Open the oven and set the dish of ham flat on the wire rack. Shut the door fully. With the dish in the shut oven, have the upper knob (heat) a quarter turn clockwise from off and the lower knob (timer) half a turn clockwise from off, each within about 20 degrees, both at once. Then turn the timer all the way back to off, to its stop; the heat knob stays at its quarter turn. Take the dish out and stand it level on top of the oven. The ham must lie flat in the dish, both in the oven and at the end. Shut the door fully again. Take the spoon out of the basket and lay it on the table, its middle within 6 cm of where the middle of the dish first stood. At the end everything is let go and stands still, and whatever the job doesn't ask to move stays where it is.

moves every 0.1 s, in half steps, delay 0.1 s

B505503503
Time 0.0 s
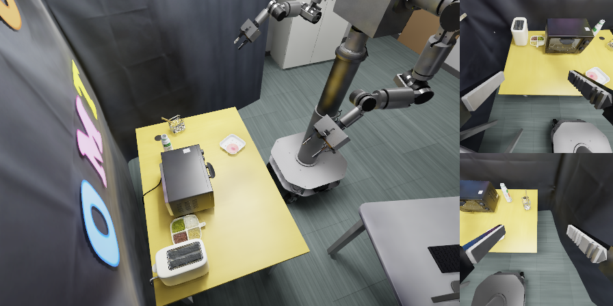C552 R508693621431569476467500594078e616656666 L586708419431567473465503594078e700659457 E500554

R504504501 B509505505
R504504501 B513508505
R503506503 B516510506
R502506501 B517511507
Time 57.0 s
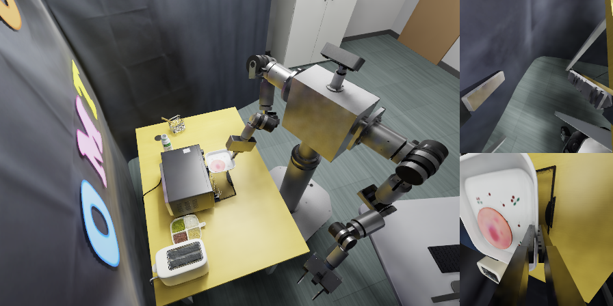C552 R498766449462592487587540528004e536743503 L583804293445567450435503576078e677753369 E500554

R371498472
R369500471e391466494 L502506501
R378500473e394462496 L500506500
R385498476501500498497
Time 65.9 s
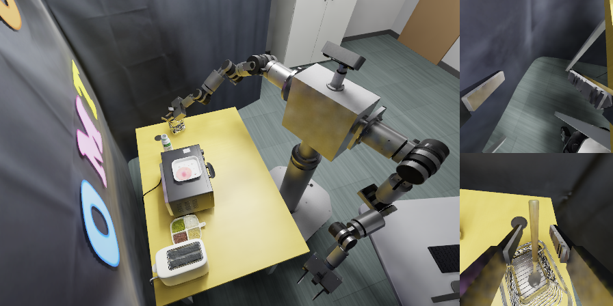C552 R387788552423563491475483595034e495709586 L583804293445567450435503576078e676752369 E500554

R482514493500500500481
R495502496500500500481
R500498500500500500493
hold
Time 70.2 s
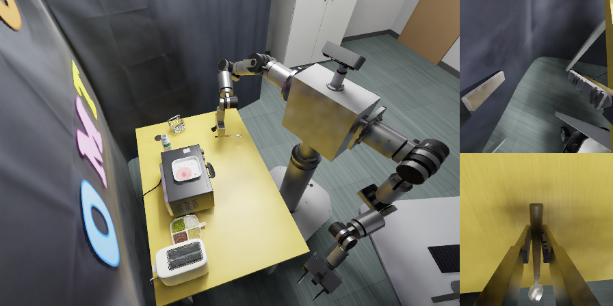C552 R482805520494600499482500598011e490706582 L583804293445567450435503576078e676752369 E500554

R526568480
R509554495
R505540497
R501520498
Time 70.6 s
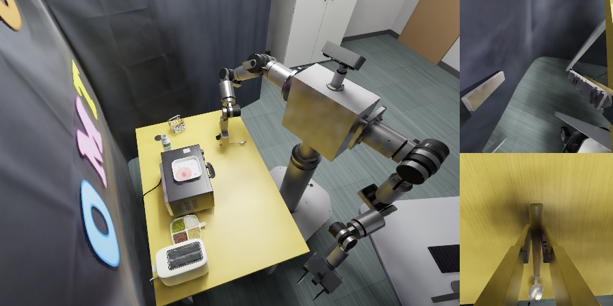C552 R488818516498600499482501598011e491715576 L583804293445567450435503576078e676752369 E500554

R500504500
hold
Re507508501
R500500500501500498514
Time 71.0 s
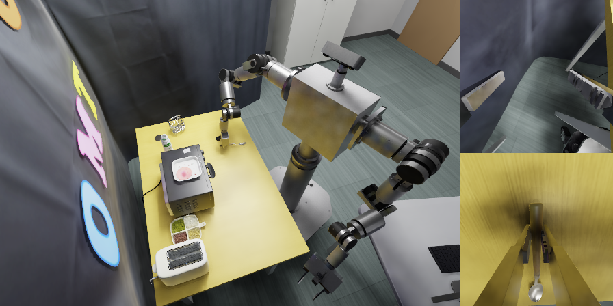C552 R488819516498600498482501598011e492716575 L583804293445567450435503576078e676752369 E500554

R504500501501500498508e495496496
R500498500500500500514
R497498500500500500511
hold
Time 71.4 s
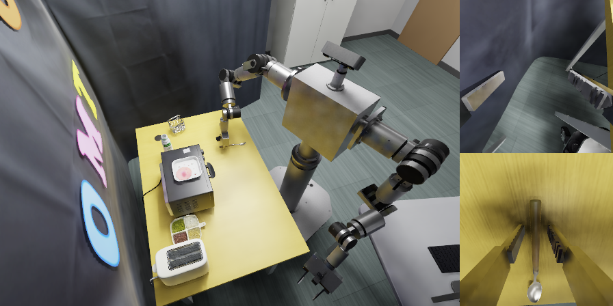C552 R488819516498600499482501598031e492716575 L583804293445567450435503576078e676752369 E500554

R500498500
R500470500
R503444500
R502424501
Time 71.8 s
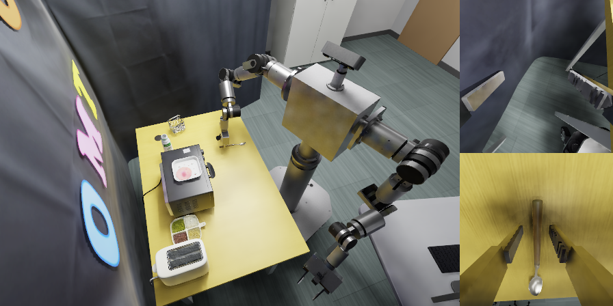C552 R488815516498600499481501598033e491715576 L583804293445567450435503576078e676752369 E500554

R500414503
R499426502e503484518
R499442502e507494514
R503470500
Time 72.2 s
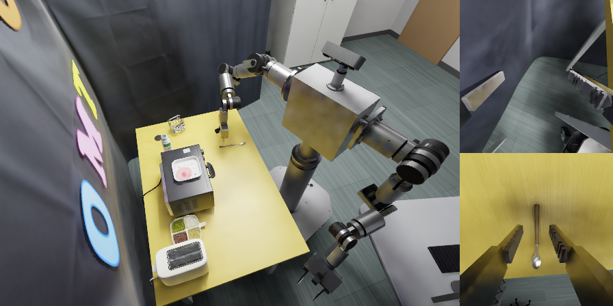C552 R487799516497600498482501598033e490710580 L583804293445567450435503576078e676752369 E500554

R502492501
hold
hold
hold
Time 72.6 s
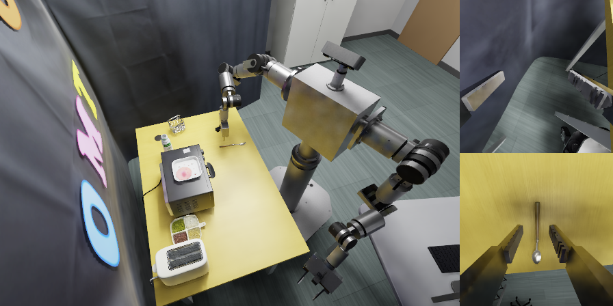C552 R488797516497600498482501598033e491710580 L583804293445567450435503576078e676752369 E500554

hold
hold
hold
hold
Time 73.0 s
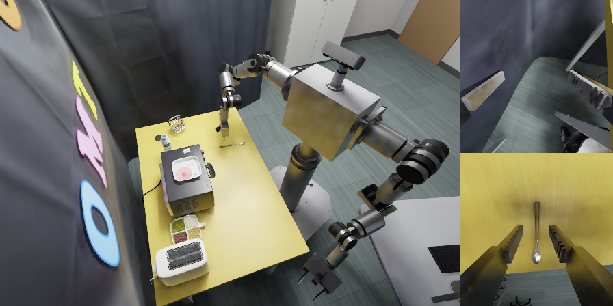C552 R488797516498600498482501598033e491710580 L583804293445567450435503576078e676752369 E500554

hold
hold
hold
hold
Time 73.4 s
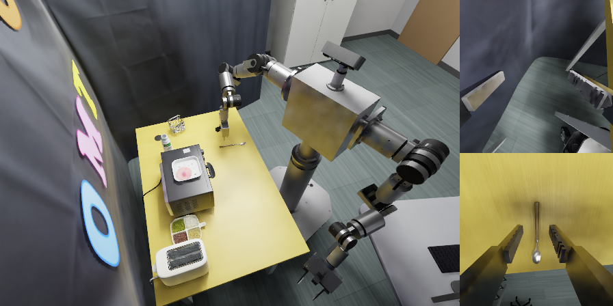C552 R488797516498600498482501598033e491710580 L583804293445567450435503576078e676752369 E500554

hold
hold
hold
hold
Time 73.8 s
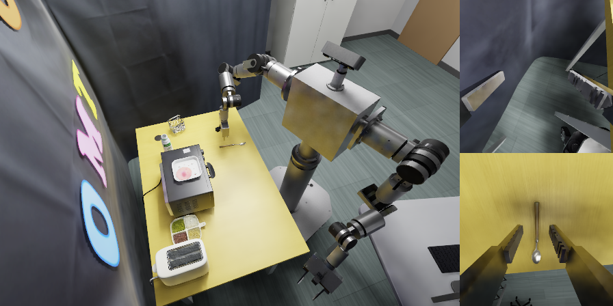C552 R488797516498600498482501598033e491710580 L583804293445567450435503576078e676752369 E500554

done
